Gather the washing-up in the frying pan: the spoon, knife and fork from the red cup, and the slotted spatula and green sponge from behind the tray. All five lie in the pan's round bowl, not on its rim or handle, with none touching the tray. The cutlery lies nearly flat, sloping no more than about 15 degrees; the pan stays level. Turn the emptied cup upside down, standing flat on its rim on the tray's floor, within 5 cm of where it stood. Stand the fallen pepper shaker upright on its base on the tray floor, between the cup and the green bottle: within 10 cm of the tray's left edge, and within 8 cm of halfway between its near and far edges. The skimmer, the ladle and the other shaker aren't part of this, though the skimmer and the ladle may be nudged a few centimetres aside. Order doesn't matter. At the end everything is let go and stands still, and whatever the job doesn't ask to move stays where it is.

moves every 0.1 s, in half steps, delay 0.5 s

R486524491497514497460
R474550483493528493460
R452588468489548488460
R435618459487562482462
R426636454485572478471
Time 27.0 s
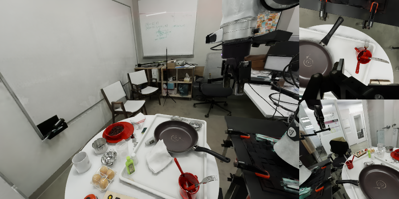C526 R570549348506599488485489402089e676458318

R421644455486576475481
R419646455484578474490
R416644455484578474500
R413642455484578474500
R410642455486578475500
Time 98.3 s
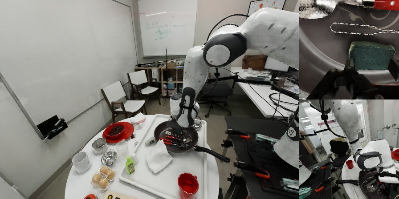C526 R542665436509597523407500536057e567509371

R502496496
R502496496
R502496496
R502496496
R500496497
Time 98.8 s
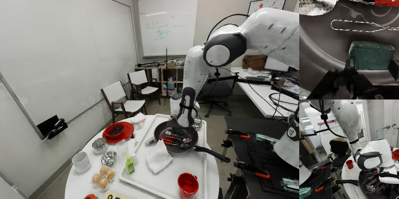C526 R543665436509597523407500537057e567509371

R500496497
R500496497
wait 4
R499500499500500500521
R499498499500500500521
R497498500500500500521
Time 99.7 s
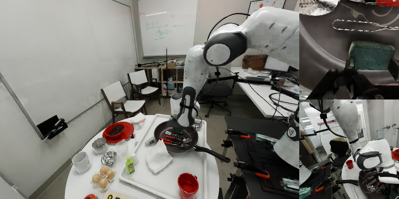C526 R543664436509597523407500537057e567508371

R499498499500500500514
R499500499499500499505
hold
hold
R499482499
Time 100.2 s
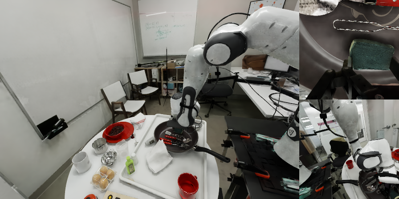C526 R543664436509597523407500537075e567508371

R499462499
R493424493499502499500
R489392488500504497500
R455398465503514494500
R423414445509524492500
R392440426512534492500
R372460416516540491500
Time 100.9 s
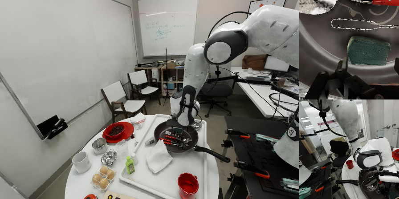C526 R541661437508597523407499537078e567505368

R365474423519542491500
R361482437520542492500
R359496450522542491500
R359510458523542493500
R357528459523542493500
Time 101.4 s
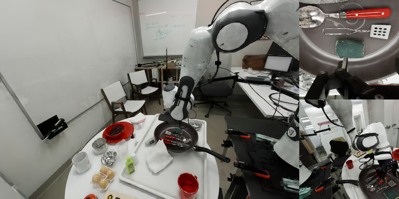C526 R524644424514596526413499550078e564497353

R353542458523540493500
R364552461523536493500
R376558464522530494500
R403558477517522495500
R426554484514518498500
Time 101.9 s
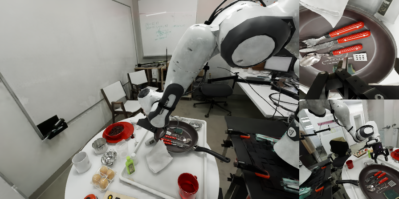C526 R499640409525592529428498570078e557506337

R451544493510512499500
R467534500506508500500
R480524502503504500500
R486518499
R489516497
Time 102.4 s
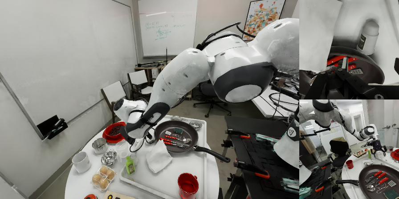C526 R483644402533588533439493579078e554522335

R492516494
R489514494
R485508495
R486500497
R489496499
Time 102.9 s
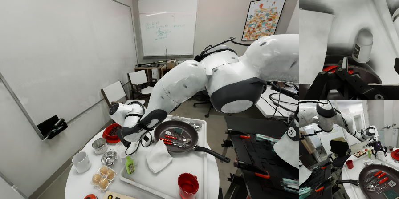C526 R480646403534588533441493580078e553530337

R496494501
R499496501
hold
hold
hold
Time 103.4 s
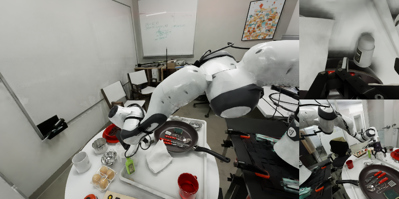C526 R479649402534588534441492580078e554533338

hold
hold
hold
hold
hold
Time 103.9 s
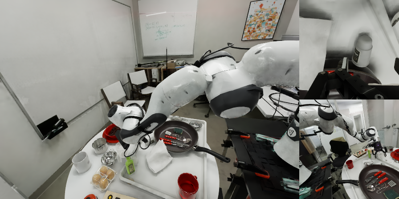C526 R479648402534588534441491581078e554534338

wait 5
R506506500503504500483
R507512502506508503483
R510522505510512505486
R510532508511516506495
R508540512512514508500
R506544516512512508500
R503544521512508508500
R500546527510504508500
R496546531510500508500
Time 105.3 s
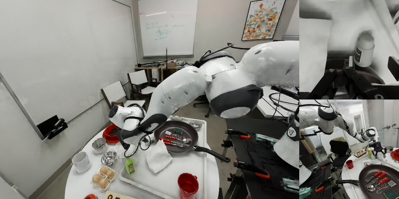C526 R481651403536587534447489584060e554535338

R496546534507498507500
R491542532507498507500e510538529
R490540531505498509500e510536532
R486532526504496507500
R483524523504496507500
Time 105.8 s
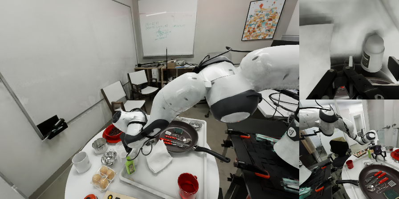C526 R485657404538586534452486587060e554538338

R481516518504496507500
R478512515505496506500
R478510512505496506500
R481510512505496506500
R484510512505496506500
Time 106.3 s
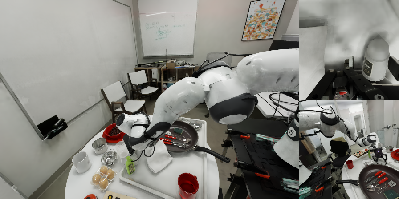C526 R488663407538586534453486587060e555542341

R487510512504496504500
R491508508
R494504505
R496502501
hold
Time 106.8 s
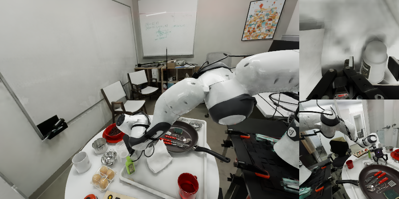C526 R486664408536586536452484586060e555543342

hold
hold
hold
hold
R503498500500500500460
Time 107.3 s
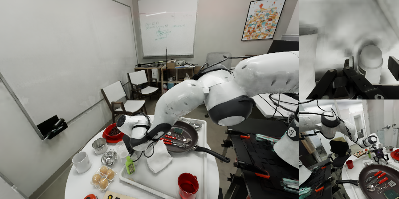C526 R485665409535586537451482586060e556545343

R503496500500500500460
R503496500500500500460
R503496500500500500460
R503496500500500500461
R504496499500500500461
R504496499500502500461
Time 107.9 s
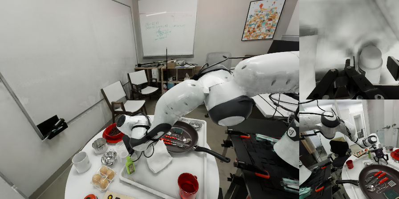C526 R485665408534586537451482586048e556545343

R504496499
R504496499
R504496499
R503496497
R502496496
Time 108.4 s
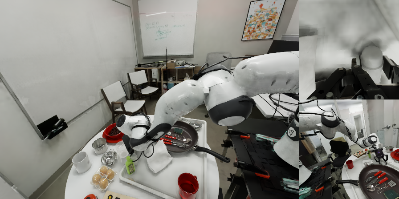C526 R485665409534586537452482586039e556545343

R499496496
R499496496
R499498499
R500498500
hold
hold
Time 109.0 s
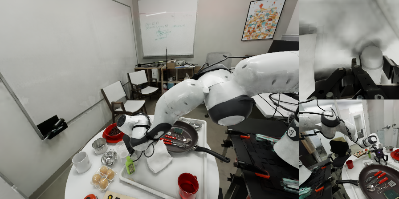C526 R485665409534586537452482586039e556544342

R497488494
R492474488
R484444479
R480416472
R485398460489500494490
R492388450478500488490
R505400431454498479490
R511418417433498477490
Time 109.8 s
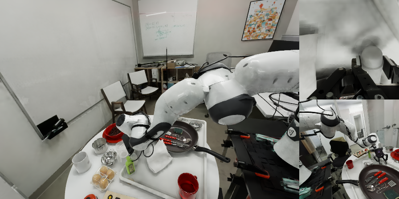C526 R483662408534586537452482586039e555541341

R511438411424496482490
R507452415421494491490
R508470420426490508490
R511482414432490521490
R520494415443490536490
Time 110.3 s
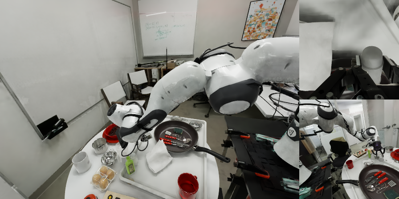C526 R481642394541589520452503588039e554530342

R522496432460494534490
R535496428464494544490
R542500421463496555490
R549502415460496566490
R563502415460498569490
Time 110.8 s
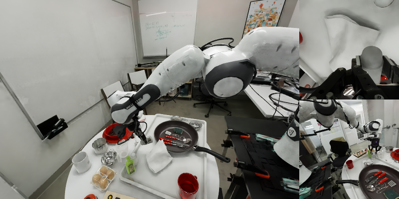C526 R481639379533593484447533578039e556519348

R570502420461498570490
R564500428464498573490
R554498435467498573490e584488651
R545500440468500575490e590528667
R536504448467502573490
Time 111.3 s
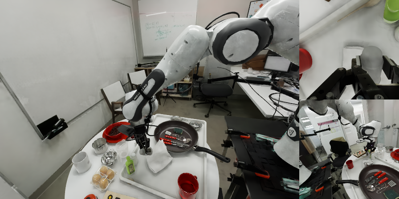C526 R483642361498592460433528569039e563502355

R517510474475504555490
R507532480478506550490
R497550479479506549490
R488572484486506538490
R482590498488508525490
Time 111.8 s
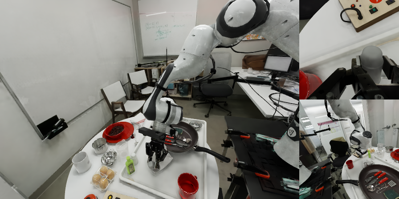C526 R493641343465573441423514562039e574498373

R472580517492510515490
R466564525495510510490
R469546531497508508490
R473536533498508507490
R477528532500506506490
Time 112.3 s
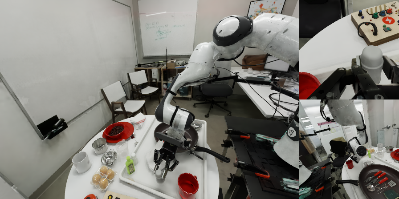C526 R499649335451554432420502560039e583511390

R482526530500506506490
R483524529500506506490
R485524528500506506490
R485524528498506504490
R485524528498506504490
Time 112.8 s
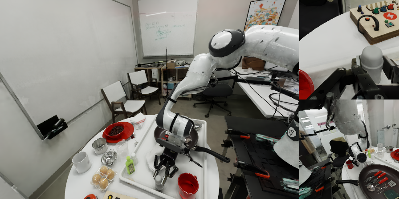C526 R497654335448553432421501561039e583519391

R488522525498506504490
R493518520
R497510511
R498502504
R500496500
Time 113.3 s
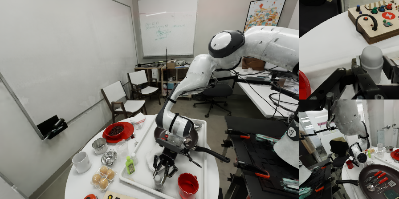C526 R495655337447552433422500562039e583521392

R501496499
R501496499
R501496499
R501496499
R501496499
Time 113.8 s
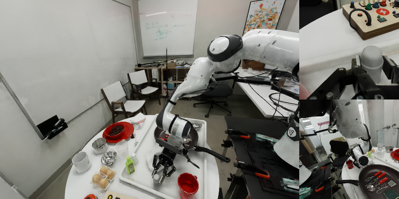C526 R495657338445551434423500564039e583523392

R501496499
R501496499
R501496499
R501496499
R501496499
R501496499
R503496500
R503496500
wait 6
R501502501501500499515
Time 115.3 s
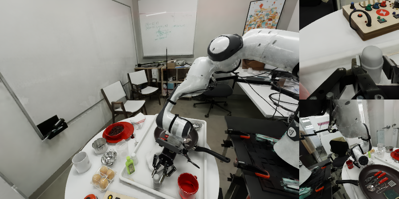C526 R495657338445551434423499563039e583523392

R501500501501500499515
R501500501500500500515
R501500501500500500508
hold
hold
hold
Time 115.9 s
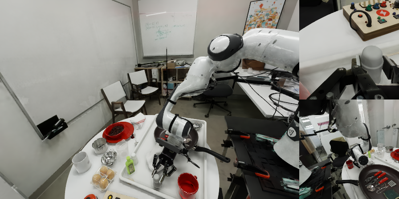C526 R495656338445551433423499563050e583522392

R509490513
R520478525
R541458542501500499500
R558440555
R592416554506500492500
R621398547510500488500
R644404531515502484500
R658418519519502480500
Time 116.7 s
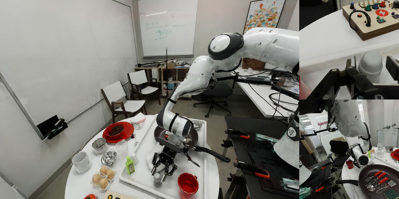C526 R497654342445552435423499564054e586517393

R667456496525502477500e549378471
R671490482528502474500e534414475
R653512475528502477500
R630522473525500480500
R589518481519500488500
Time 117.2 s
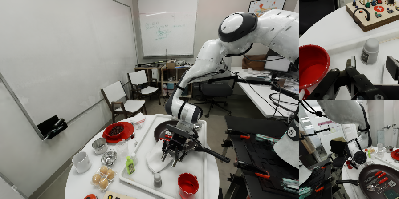C526 R519641351448561441426501567054e595500395

R556514490513500494500
R522508504510500499500
R502504511507498502500
R490500512506498503500
R485498511504498504500
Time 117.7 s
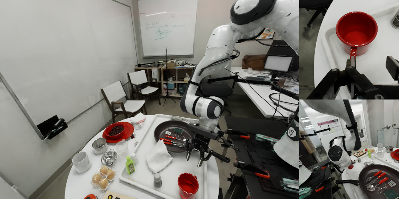C526 R546644346457577452428503569054e600489392

R484498509504498504500
R485500508504498504500
R486500505
R487500504
R489502502
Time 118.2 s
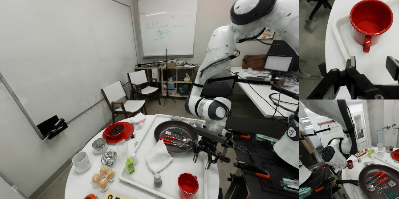C526 R550645346459579455429503570054e600489392

R493502501
R496502501
hold
hold
hold
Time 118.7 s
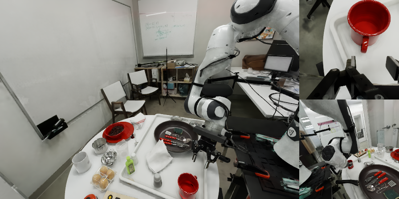C526 R549644347458580456428501569054e600489391

hold
hold
hold
R492516488499502501494
R482530481499502501494
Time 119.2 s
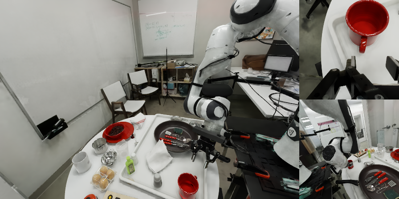C526 R549645347458579456428500569054e599489391

R474548472500502500500
R468564462
R469566463
R475564466
R483552475
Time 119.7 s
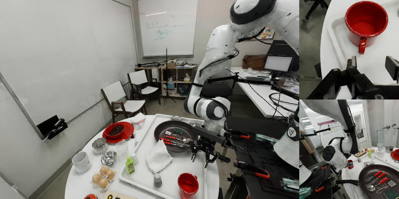C526 R547646346456579457429499571048e596491391

R488540484
R495528491
R499520496
R502516496
R503512494
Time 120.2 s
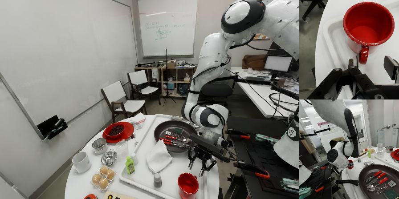C526 R542653341456579457429499570048e590496389

R503512492
R503512492
R503510492
R503508494
R503506497
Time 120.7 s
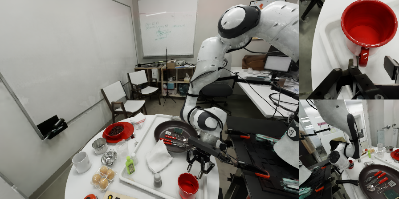C526 R541655341456579457429499570048e588499389

hold
hold
hold
hold
hold
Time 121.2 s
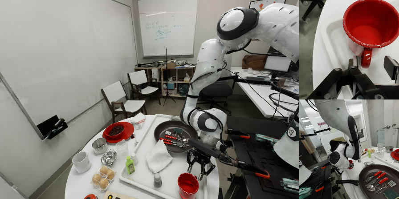C526 R541657340456579456429500571048e587501390

hold
hold
hold
hold
hold
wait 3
